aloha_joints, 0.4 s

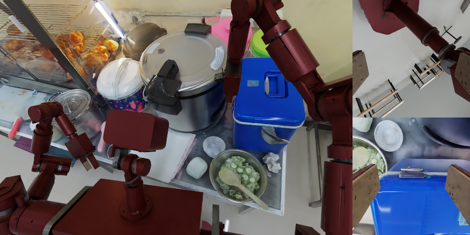R joints 62 85 17 -41 92 120 -45, 649 -207 331, -3 0 -100, 100 -8 -3, 58. L joints -2 59 -66 -100 -122 126 -68, 389 346 128, -61 -47 -64, 1 -81 59, 74. Base. Head -10 66. Camera 229 -158 841, 50 20 -84, 15 -98 -15
[-0.033, 1.026, -1.155, -1.746, -2.122, 2.204, -1.189, 1.00, 1.089, 1.492, 0.304, -0.710, 1.613, 2.102, -0.784, 0.78, 0.000, 0.000, 0.000, -0.173, 1.151]

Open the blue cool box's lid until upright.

[-0.033, 1.026, -1.155, -1.746, -2.122, 2.204, -1.189, 1.00, 1.051, 1.455, 0.293, -0.797, 1.626, 2.069, -0.740, 0.76, 0.000, 0.000, -0.001, -0.173, 1.150]
